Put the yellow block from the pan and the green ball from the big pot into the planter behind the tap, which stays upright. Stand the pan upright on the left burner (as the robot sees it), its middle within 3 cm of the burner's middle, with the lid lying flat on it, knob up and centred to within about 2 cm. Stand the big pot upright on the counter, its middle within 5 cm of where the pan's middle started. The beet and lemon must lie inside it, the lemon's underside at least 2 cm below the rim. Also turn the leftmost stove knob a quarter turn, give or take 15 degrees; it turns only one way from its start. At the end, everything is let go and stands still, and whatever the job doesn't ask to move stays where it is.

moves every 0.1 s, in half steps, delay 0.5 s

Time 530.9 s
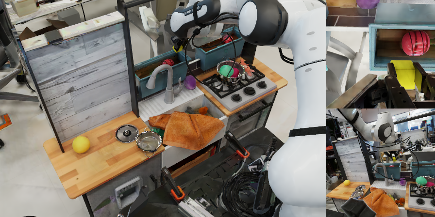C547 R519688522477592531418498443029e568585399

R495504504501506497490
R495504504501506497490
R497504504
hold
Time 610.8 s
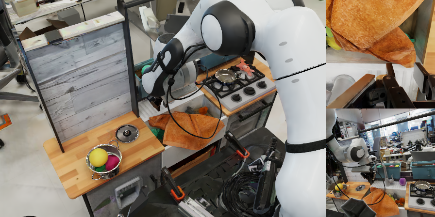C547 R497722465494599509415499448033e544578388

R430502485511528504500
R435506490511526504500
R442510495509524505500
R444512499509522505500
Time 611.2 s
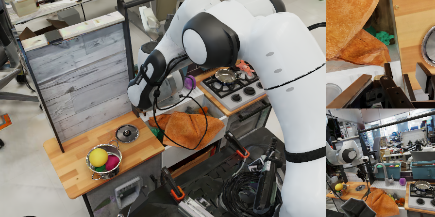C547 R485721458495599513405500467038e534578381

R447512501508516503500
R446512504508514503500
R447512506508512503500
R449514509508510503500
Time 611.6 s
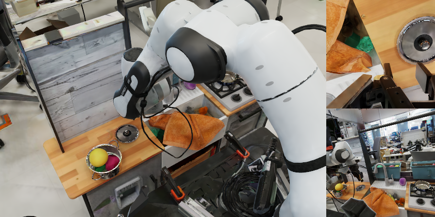C547 R477720452498599517401501483038e526578374

R451514509505508502500
R453514509505506502500
R453514509505506502500
R454512507505506502500
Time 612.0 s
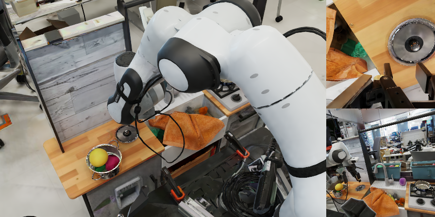C547 R473720449499598519400501492038e522578370

R457512508503504501500
R461512508
R466512512
R470512512
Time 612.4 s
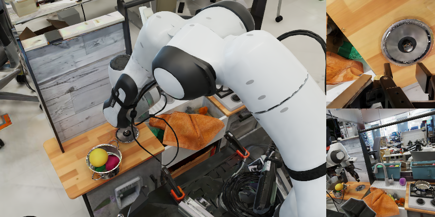C547 R470721448500598521400501497038e519579367

R471512514
R470512512
R472510511
R476504510
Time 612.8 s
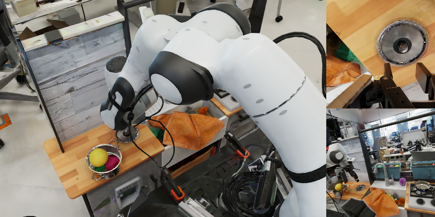C547 R468721448500598522400500500038e518580366

R482500509
R492496506
R498494505
R503496501
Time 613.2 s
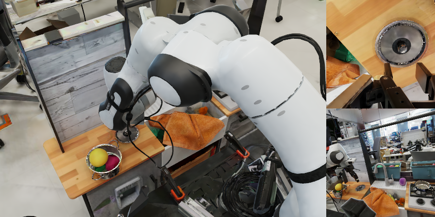C547 R467722448501598521400501500038e517582366

R504496498
R505498496
R505498496
R505498496
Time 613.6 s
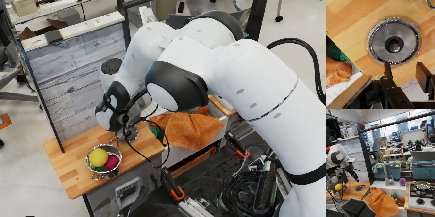C547 R464723449500597522400500500038e516584366

R505498496
R505498496
R503498496
R503498496
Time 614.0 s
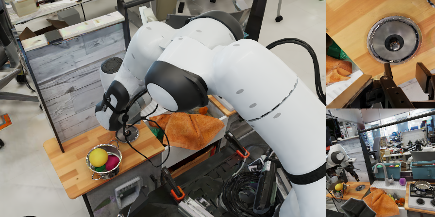C547 R464722450500597522400500499038e516584366

R501496497
R501496497
R501496497
R499496498
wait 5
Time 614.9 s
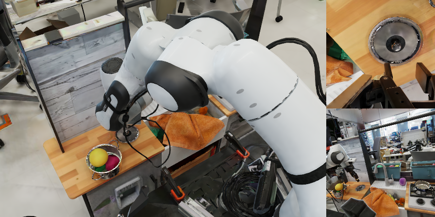C547 R465722449500598522400501499038e516584366

hold
hold
R499520507
R497538512
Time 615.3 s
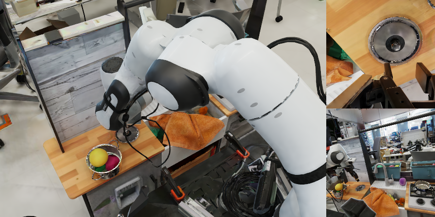C547 R465722449500598522400500499038e516584366

R495558518
R494568523
R489572528
R485556528
R483550524505500502500
R482544522506500504500
R483540520506500504500
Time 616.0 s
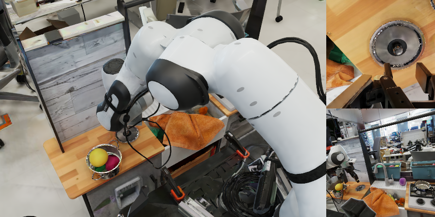C547 R466726449501598520400501499038e516586368

R486540516506500504500
R486534516
R487532515
R489532514
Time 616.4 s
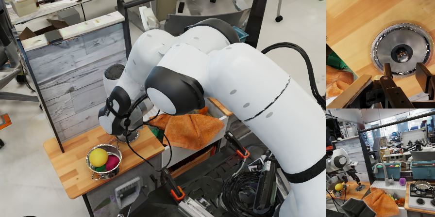C547 R466732450501598520400501499038e516591369

R490534512
R490532512
R488528512
R487522515
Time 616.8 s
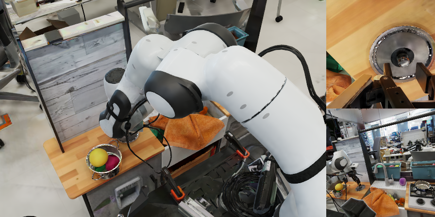C547 R466735450501598521400501499038e515593370

R487518515
R487516515
R487516515
R490516512
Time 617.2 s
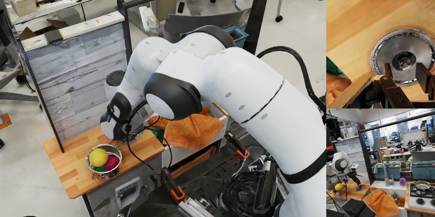C547 R467737450501598521400501499038e515595370

R494514510503502501462
R496508506502502499462
R497502504502502499465
R501496502502502499476
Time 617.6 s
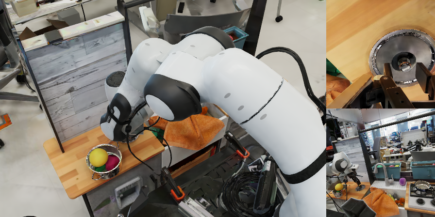C547 R466738450500598521400500499038e515596370

R503496501500502500483
R504496500499502498484
R504496498499500498484
R504496498
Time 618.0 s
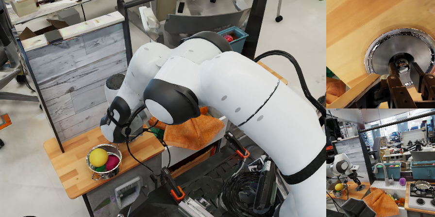C547 R465740451499597522400500499017e514598371

R503496496
R503496496
R503496496
R503496496
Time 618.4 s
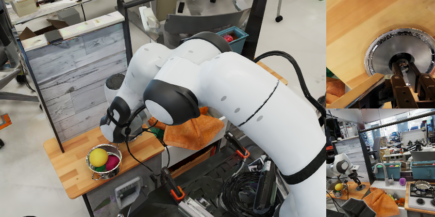C547 R465740452499597523400499499016e514599371

R503496496
R503496496
R503496496
R501496497
R501496497
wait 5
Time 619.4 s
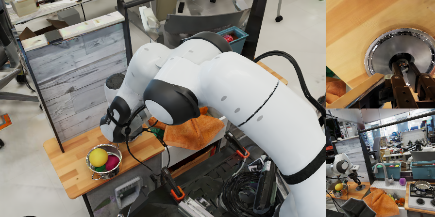C547 R465740452500598522400500500016e514598371

R505482496
R507464492
R507430492
R505402493
R512382492
R518372491
R543386492
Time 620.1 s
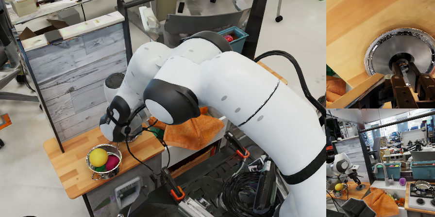C547 R465738452500597522400500499016e515596370

R564404493498496501490
R583432497498494501490
R594452501498492501490
R594464510499492503490
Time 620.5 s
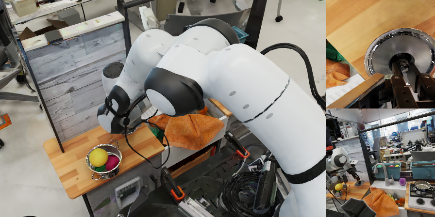C547 R465724453500597523400500500016e517586368

R591468518502490504490
R587470524503490505490
R583470528503490505490
R580472532503490505490
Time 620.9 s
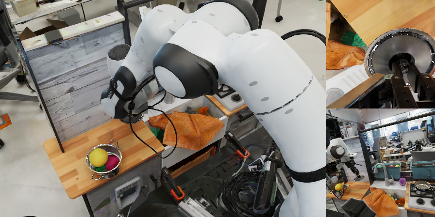C547 R477711453502598522400502499016e523573367

R576474536503490505490
R574478542504490507490
R571480545504490507490
R570484553504488507490
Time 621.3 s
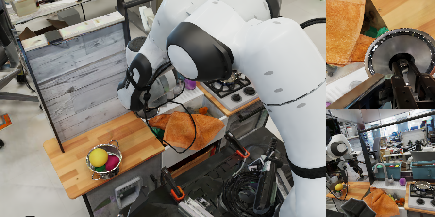C547 R490708456502598521400503497016e529568369

R569488555504488507490
R567490561505490506490
R566494566505490506490
R561498570505490506490
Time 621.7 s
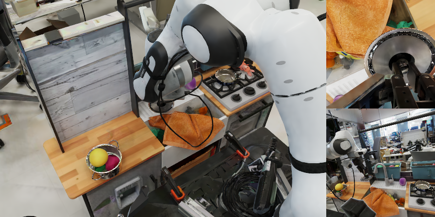C547 R503705461501598521400503495016e536564372

R557502577505490506490
R557504584505490506490
R556510588504490505490
R557516590504492503490
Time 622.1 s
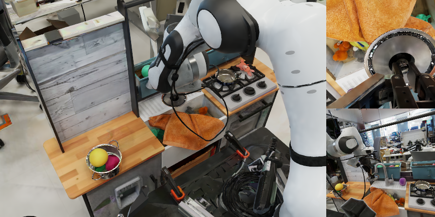C547 R516704468500598520400502491016e544563377

R556522591504492503490
R556526591504492503490
R556526591504490503490
R558526592502490504490
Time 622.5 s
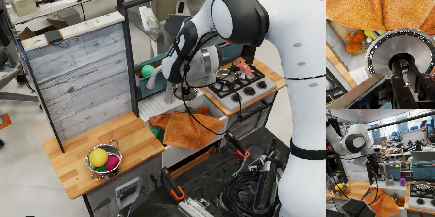C547 R527703476498598521401501488016e551564382

R559526594502492504490
R559524594502492504490
R559524594502492504490
R559526594502492504490
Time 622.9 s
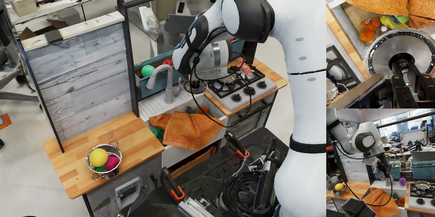C547 R537705486498598521401501485016e557568387

R560526595504492503490
R562528594504492505490
R562528594504492505490
R562530594503492505490
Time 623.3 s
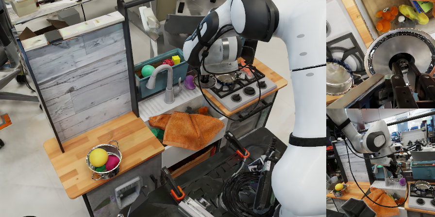C547 R548706495497598521402501482016e563573392

R564528595503492505490
R563528596504492505490
R563528596504492505490
R544526576504494505490
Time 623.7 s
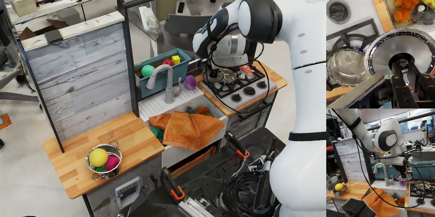C547 R558707505497598521402501479016e569579397

R535538567504494505490
R527548560504494505490
R522550554504494503490
R517554545506496504490
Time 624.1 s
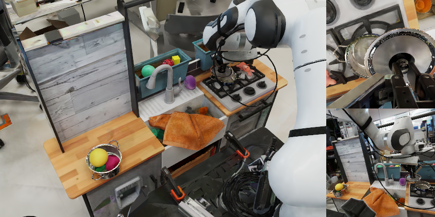C547 R570709516496598520403501476016e575588401

R511552537506498504490
R505548529504498505490
R503540525504498505490
R502534521504498505490
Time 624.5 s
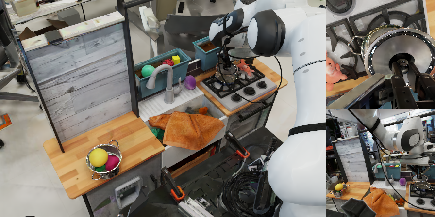C547 R574712521496598519403501475016e577595403

R503530519504498505490
R503530514504498505490
R504530513504498505490
R504526513506498504490
